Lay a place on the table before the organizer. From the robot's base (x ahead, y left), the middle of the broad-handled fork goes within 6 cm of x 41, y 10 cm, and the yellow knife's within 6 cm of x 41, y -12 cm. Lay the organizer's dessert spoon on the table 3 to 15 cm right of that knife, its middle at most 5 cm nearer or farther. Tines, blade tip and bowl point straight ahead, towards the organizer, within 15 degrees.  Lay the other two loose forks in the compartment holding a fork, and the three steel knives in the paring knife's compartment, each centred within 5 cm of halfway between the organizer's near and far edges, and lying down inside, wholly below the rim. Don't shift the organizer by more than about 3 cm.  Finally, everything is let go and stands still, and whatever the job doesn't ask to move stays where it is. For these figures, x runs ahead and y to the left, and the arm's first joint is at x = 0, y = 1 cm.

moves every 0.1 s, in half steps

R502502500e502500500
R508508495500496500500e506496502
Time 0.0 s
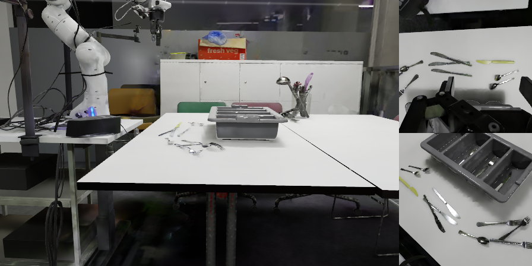C511 R448462639497600492510509599087e333405624

R519518491502490500500e512492501
R531532484504482502500e520488503
R544548475504474502500e530482504
R553562464506468502500e539478507
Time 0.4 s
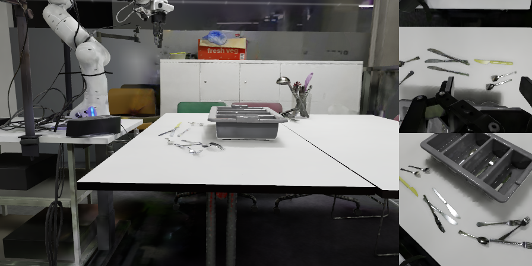C511 R452466638496600493502507600087e336404624

R561572455506464502500e547476509
R564582447506460502500e553474510
R564592439506454502500e559474510
R563600435504450500500e565474507
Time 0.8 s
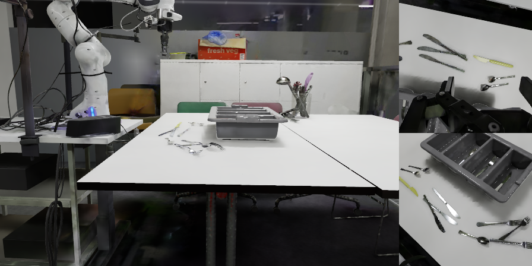C511 R460478632496600497482503598087e343400625

R559606429504448500500e569474505
R553612426504446500500e570476503
R544616423504444498500e574476499
R536620419504442498500e576480496
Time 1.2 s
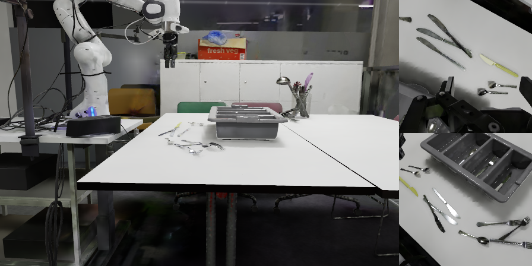C511 R468494623497600499457499590087e354396625

R528620420502440498500e576482494
R518620420502440498500e578484492
R510616421500442498500e576486490
R502614424500444496500e573490489
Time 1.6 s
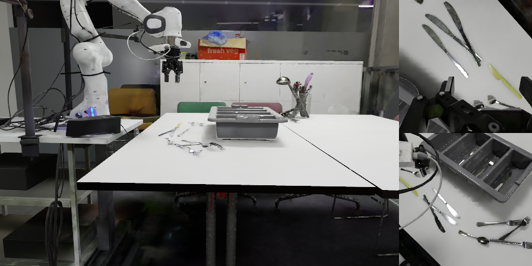C511 R470512613498600501434498575087e365394623

R495608426500446496500e571492487
R489600431500448496500e567496485
R483592435498450496500e561498483
R482582441498454496500e555498484
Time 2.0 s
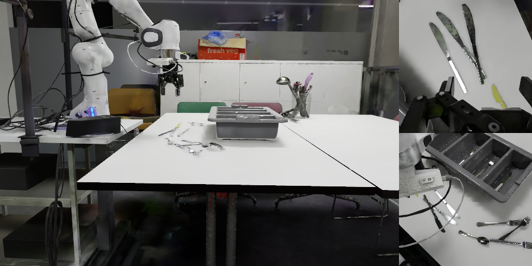C511 R468527605498600501417498556087e375393621

R478572447498458496500e549500484
R479562453498464496500e541502487
R481550459498468496500e533502488
R484536467498474496500e523502490
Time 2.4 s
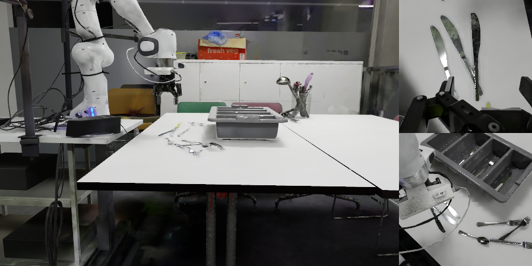C511 R465536600499600502409498542087e381393619

R488524475498482496500e514502493
R495512480496488496500e506500498
R497504482496492496500
R499500484496494496500
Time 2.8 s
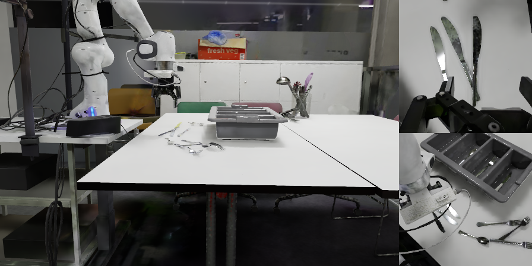C511 R465539599499600501407498537087e383393618

R499498484
R497498486
R497498486
R497498488
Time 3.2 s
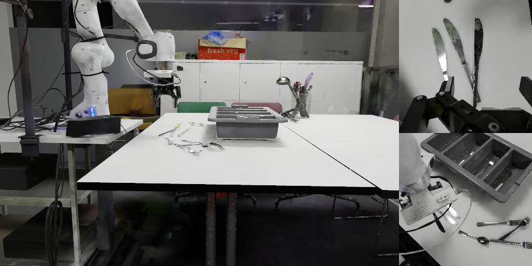C511 R465539598499600500407499536087e383393618

R497498492
R498496498
R498496502
R500496504
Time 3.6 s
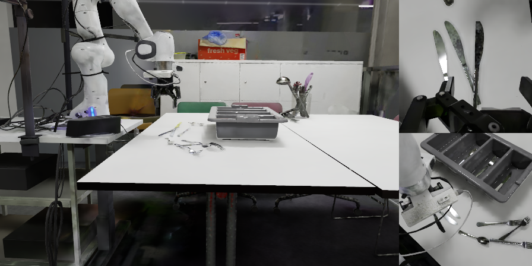C511 R464539597500600500406500535087e383393618

R500496502
R500496502
hold
hold
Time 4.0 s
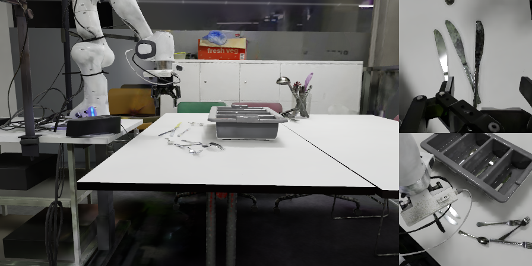C511 R464539597500600500406501535087e383393619

hold
hold
hold
hold
R500522502502502502460
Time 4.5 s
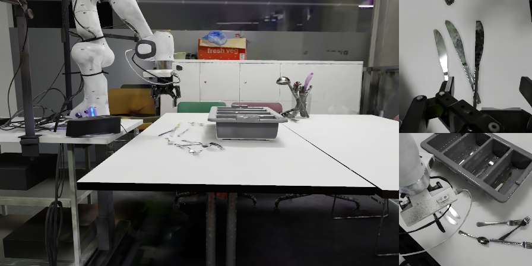C511 R464539597500600500406501535086e383393618

R500542504502502502460
R503580510502502502460
R505614514502502502460
R507626514502502502463
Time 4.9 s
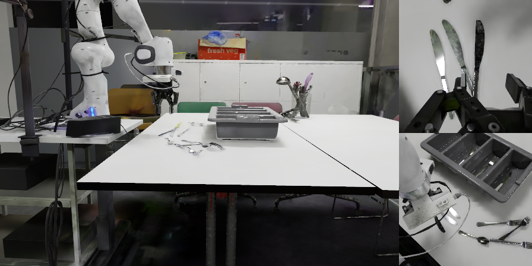C511 R464546598501600499406501534052e390394617

R507626514502504504472
R509602509502504504481
R515580507502504502490
R520558505
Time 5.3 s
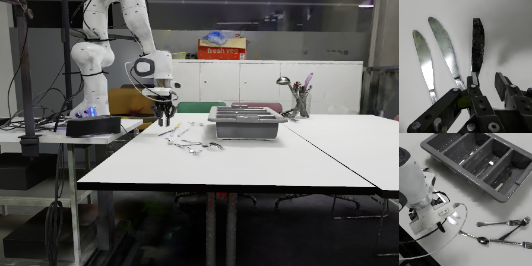C511 R462559599500600500406500534028e405399613

R520546505
R518540503
R516540503
R516536503
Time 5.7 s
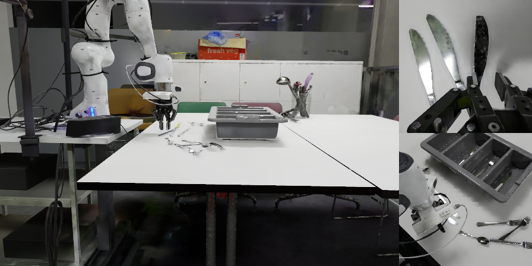C511 R463563599501600500406501534028e410401612

R514534503
R514530501
R514528501
R514524501
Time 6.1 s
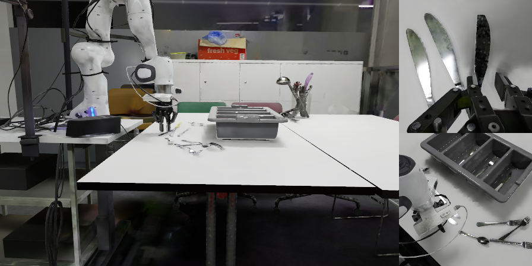C511 R463565599501600500406501534028e412402611

R514522501
R512520501
R512520501
R512520501
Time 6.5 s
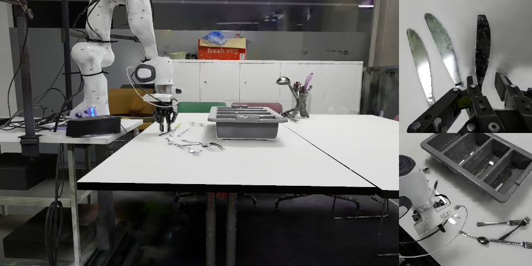C511 R463565599501600500406501534028e413402611

R512520501
R510520501
R506520504
R502518504
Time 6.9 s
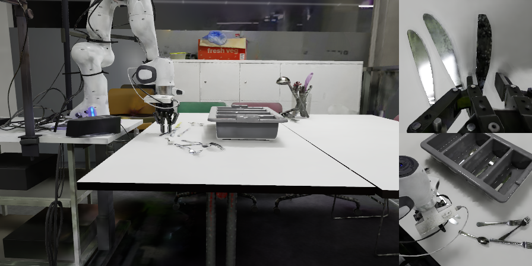C511 R464567599501600500407501536029e414403610

R502510504
R502510504
R502510504
R502510504
R502510504
R502510504
R502510504
R502510504
R502510504
R502510504
R502504504500500502471
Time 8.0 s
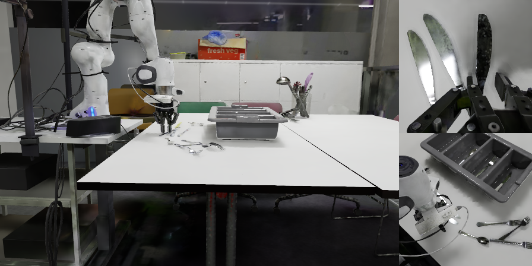C511 R464566599501600500407501536027e414403611

R502498504500500502471
R500500500500500500474
R500500500500500500483
R498500500500500500485
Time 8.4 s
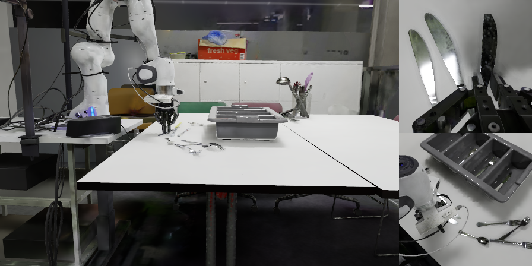C511 R465566599501600500407501536015e414403611

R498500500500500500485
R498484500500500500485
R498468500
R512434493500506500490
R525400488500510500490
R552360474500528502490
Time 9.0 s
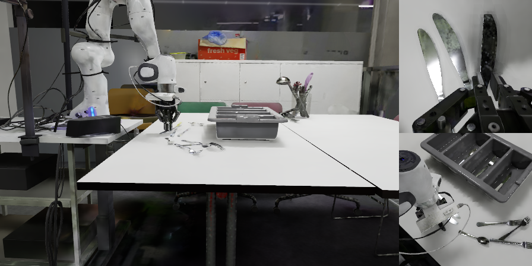C511 R468562598501600500408501539013e411402611

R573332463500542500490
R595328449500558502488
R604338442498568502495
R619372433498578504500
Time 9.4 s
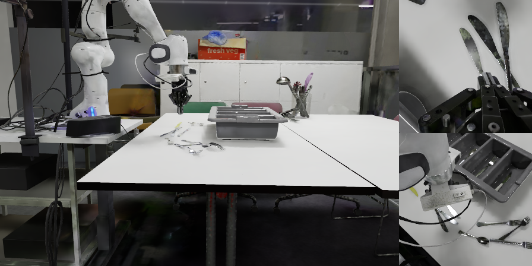C511 R484540592503600501423502563000e400397614

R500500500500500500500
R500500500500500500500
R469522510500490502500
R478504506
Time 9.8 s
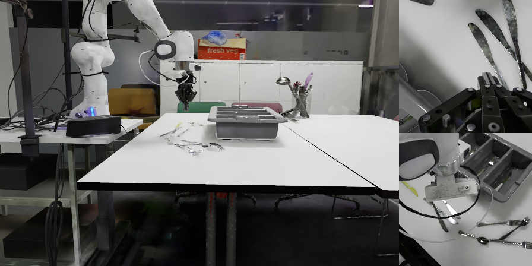C511 R489539591502600501427501568000e402398613

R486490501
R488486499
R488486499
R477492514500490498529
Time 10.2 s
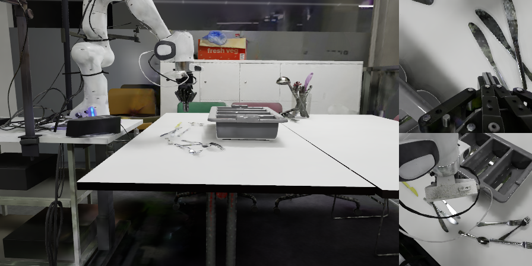C511 R488540591503600501426501568001e402398613

R466500529500486500529
R444512558498470500527
R430524583498454502518
R425526592496448502509
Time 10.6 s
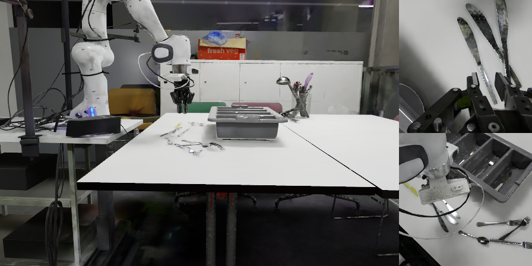C511 R483543599501600502417500556029e401397615

R424526588496448502500
R437516565496460500500
R449508546496472498500
R465498521496482498500
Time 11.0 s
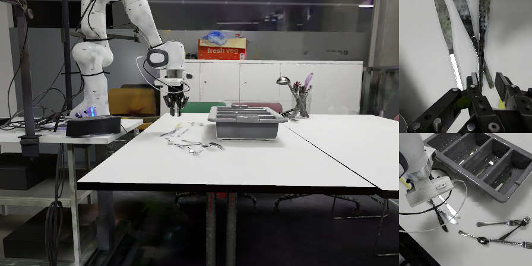C511 R475548611500600501408499540029e399397618

R478492506496490498500
R488488497496494498500
R492488495496496498500
R494488494
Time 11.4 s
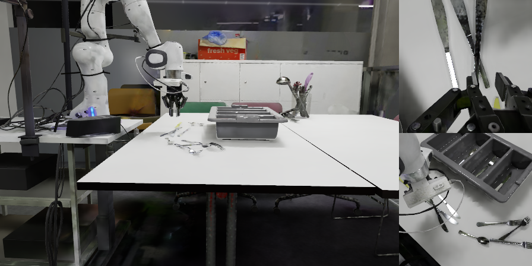C511 R473548612500600501407499538029e398396618

R494488494
R494490496
R494492496
R496494496
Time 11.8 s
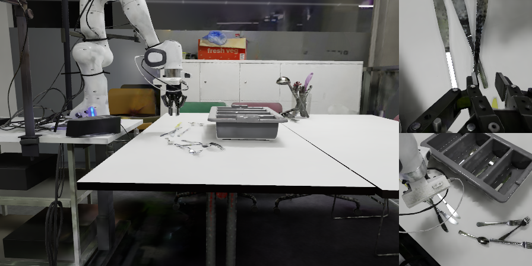C511 R473547611501600500407501536029e397396618

R498498496
hold
hold
hold
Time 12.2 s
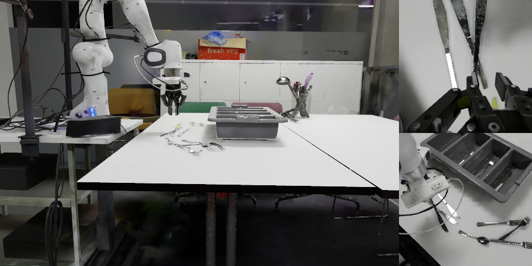C511 R473546611501600499407501537029e396396618

hold
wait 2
R506524506
R513544511
R517570513
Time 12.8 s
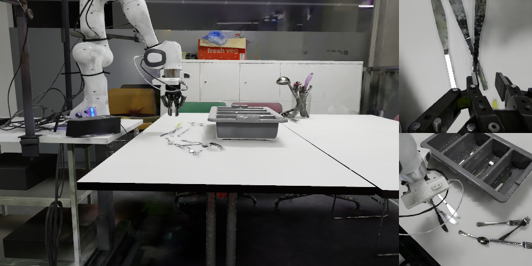C511 R472548611501600499407501537029e398396618

R523590516
R523584514
R525574512
R525558506
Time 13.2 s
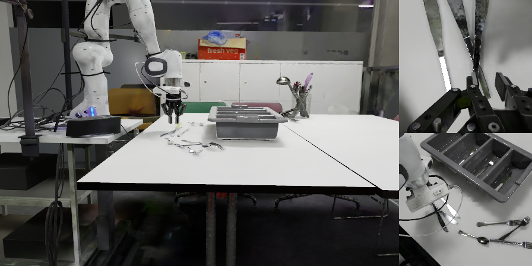C511 R473558613500600499407500537029e408400616

R522546504
R520538503
R518536503
R516528503
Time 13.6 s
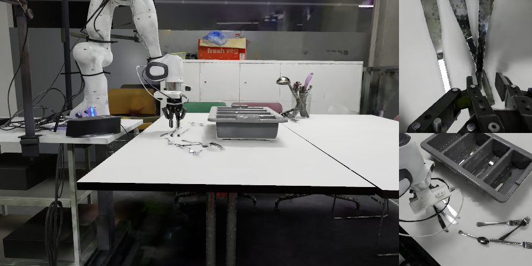C511 R473563613500600499407500537029e414403615

R516520503
R516514503
R516510503
R516508503
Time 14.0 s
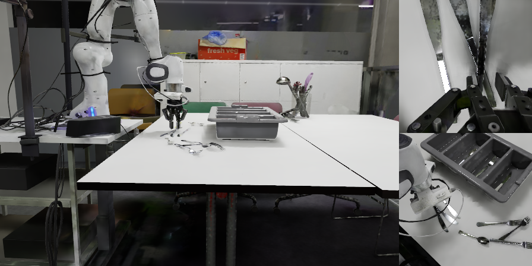C511 R474564613500600499407500537029e415403615

R514508503
R512508503
R508508501
R504506500
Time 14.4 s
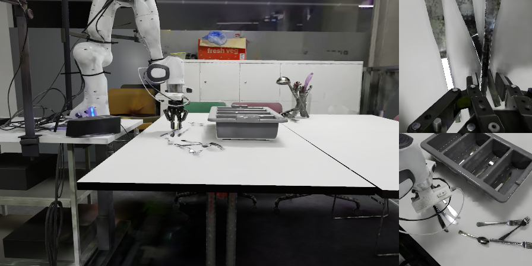C511 R475565613500600499407500537029e417404615

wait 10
R498496500
R498494500
R498494500
R498494500
R498494500
R498494500
R498494500
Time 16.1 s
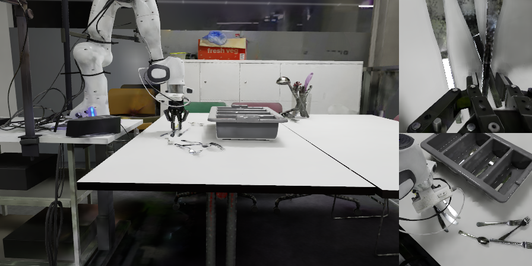C511 R476565613500600499407501537029e417405615

R498494500
R496496500
R494498500
R492500501
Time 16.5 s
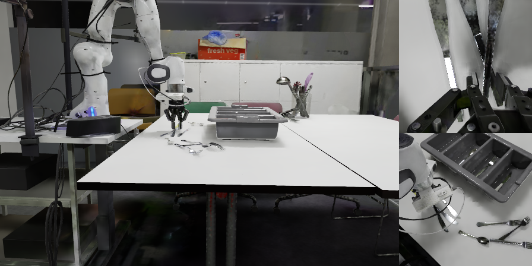C511 R476565613501600499407501537029e417404615

R494500500
R494500500
hold
hold
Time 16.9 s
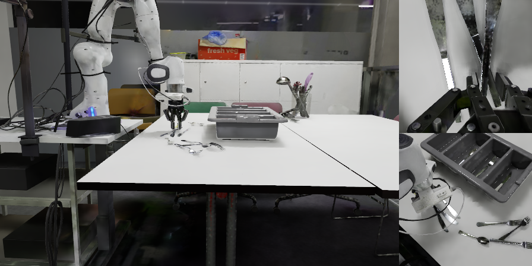C511 R475565613501600499407501537029e417404615

hold
hold
R500500500500502500471
R500500500500502500471
R500500500500502500473
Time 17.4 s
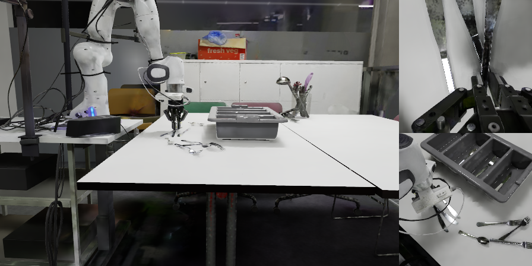C511 R475565613501600499407501537014e417404615

R500500500500502500483
R500500500500502500490
R500500500500502500490
R500500500500500500490
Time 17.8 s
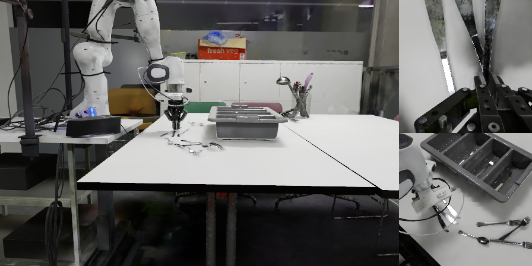C511 R475565613501600499407501537010e416404615

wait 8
R500484500
R500468500
R514436493502504500490
R527408486502510500490
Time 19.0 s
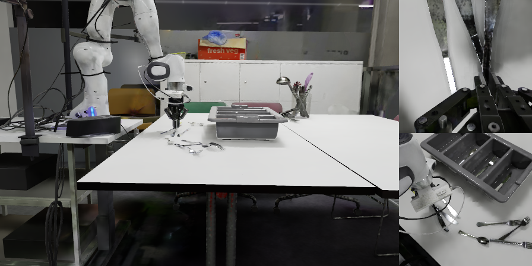C511 R476561612500600499408500539010e413402616

R556378470502522500490
R583358456502532498490
R612360444502546498490
R630370434502556498490
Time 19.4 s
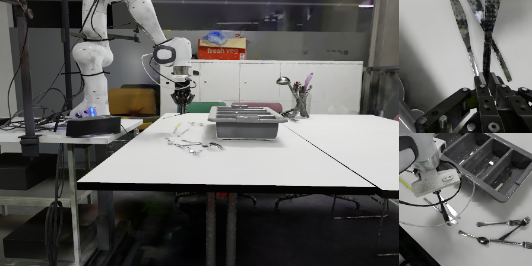C511 R486541606500600499415501553010e402397617

R647404425502564500490
R660434418502570500490
R672474413504574502490
R682508410504576502490
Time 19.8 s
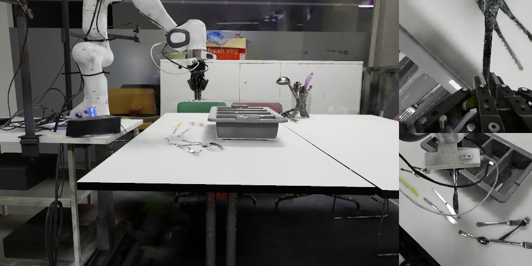C511 R505526595502600499438503578010e405399614

R690534408504576504490
R696548407504576504490
R700552407504574504490
R702552407504570504490
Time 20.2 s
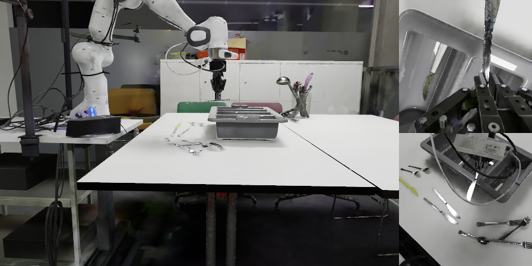C511 R528526581502600499471502596010e423409609

R702550407504564504490
R700550409504556502490
R654548435502538502490
R644548441502528500490
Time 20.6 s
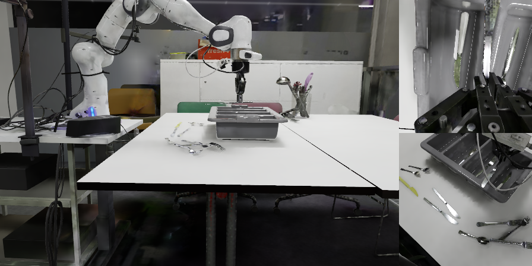C511 R550528569500600499497501600010e440426604

R631544448502520500490
R605540458502514500490
R592544463502508500490
R580546468
